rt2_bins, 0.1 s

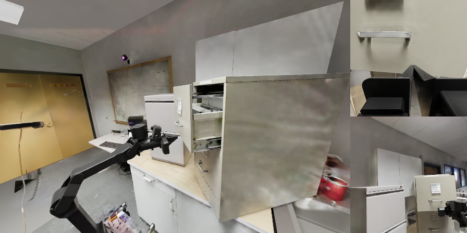R 386 -183 477, 78 -63 4, -63 -78 1, 0. Camera -92 -500 731, 81 53 -23, 54 -84 -5

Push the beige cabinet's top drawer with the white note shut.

0 132 125 128 128 128 127 255
